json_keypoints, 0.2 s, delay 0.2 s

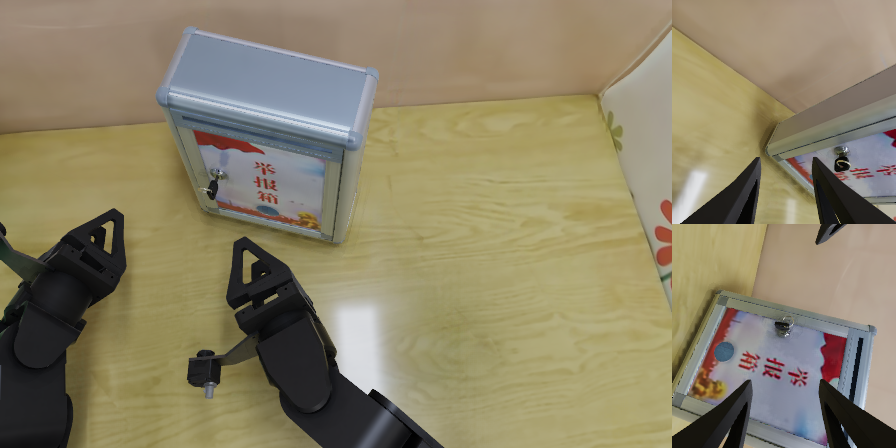R 501 -53 181, 89 37 -25, 16 25 95, 51. L 554 115 161, 90 -24 -37, 11 -70 71, 39. Camera 308 -105 764, 37 -6 -93, -6 -100 5
{"right": {"points": [393.8, -97.8, 210.5, 495.5, -61.9, 147.0, 506.7, -44.0, 214.5]}, "left": {"points": [446.4, 143.6, 205.7, 557.2, 94.4, 181.9, 550.8, 135.2, 140.2]}}

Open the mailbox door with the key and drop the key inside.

{"right": {"points": [418.0, -78.7, 202.8, 519.7, -42.5, 141.2, 529.1, -23.1, 202.2]}, "left": {"points": [440.0, 157.1, 209.5, 553.5, 111.5, 191.1, 544.0, 146.4, 143.3]}}
